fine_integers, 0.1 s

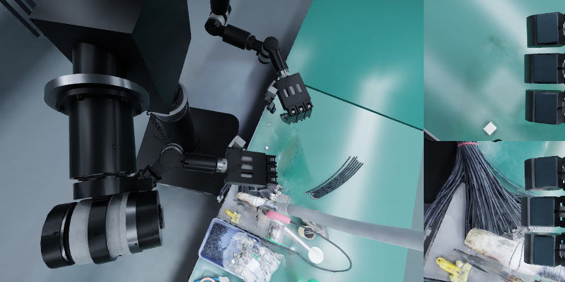R 332 -198 201, -13 -1 -99, -84 53 11, 31, tips -112 -67 129, -102 -103 126, -78 -121 128, -55 -140 121. L 453 88 103, 0 12 -99, 92 -38 -5, 31, tips -112 68 129, -100 102 127, -78 123 128, -54 140 120. Base. Camera 232 -366 920, -6 31 -95, 98 19 0
33229,-19826,20091,14672,-26430,-860,3089,-11168,-6701,12937,-10178,-10258,12635,-7774,-12107,12760,-5506,-13992,12128,45314,8833,10307,-25212,-16899,-1006,3091,-11237,6765,12926,-10044,10231,12724,-7803,12276,12784,-5440,14012,11983,0,0,0

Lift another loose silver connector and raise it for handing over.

33225,-19822,20082,14678,-26423,-846,3045,-11174,-6764,12886,-10182,-10262,12631,-7790,-12128,12767,-5504,-13990,12128,45320,8842,10305,-25199,-16908,-1003,3042,-11246,6818,12883,-10018,10195,12691,-7777,12236,12755,-5416,13976,11967,-345,-901,-4
